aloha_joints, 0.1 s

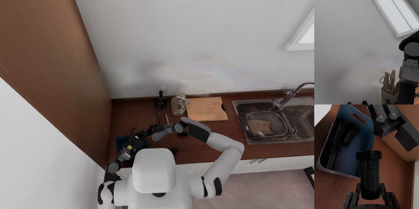R joints 64 49 -79 -108 13 8 38, 410 28 187, 21 74 -64, 75 30 59, 41. L joints 31 11 -1 -128 3 -23 -30, 361 88 315, 72 -63 29, -49 -75 -44, 70. Camera -112 15 1281, 57 -4 -82, -7 -100 0
[0.543, 0.194, -0.019, -2.228, 0.061, -0.407, -0.531, 0.99, 1.122, 0.864, -1.376, -1.883, 0.219, 0.132, 0.672, 0.58]

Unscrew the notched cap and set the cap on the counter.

[0.583, 0.180, 0.013, -2.178, 0.203, -0.524, -0.489, 1.00, 1.185, 0.911, -1.361, -1.890, 0.206, 0.092, 0.755, 0.00]
